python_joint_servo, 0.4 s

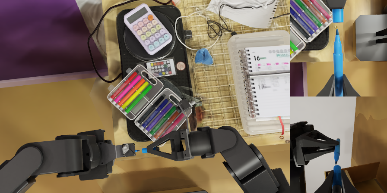R joints -36 11 26 -108 -105 -51 63, 409 44 201, 0 97 -25, 0 -25 -97, 10. L joints 93 -47 -98 98 87 -40 -60, 409 142 185, -1 -39 -92, -100 1 0, 11. Camera 385 66 899, 21 -3 -98, -12 -99 0
right.servo_j([-0.636, 0.185, 0.455, -1.878, -1.830, -0.899, 1.102])
right.gripper.move(0.010)
left.servo_j([1.628, -0.827, -1.704, 1.712, 1.520, -0.693, -1.041])
left.gripper.move(0.011)

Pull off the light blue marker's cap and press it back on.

right.servo_j([-0.639, 0.176, 0.458, -1.875, -1.829, -0.895, 1.098])
right.gripper.move(0.000)
left.gripper.move(0.005)
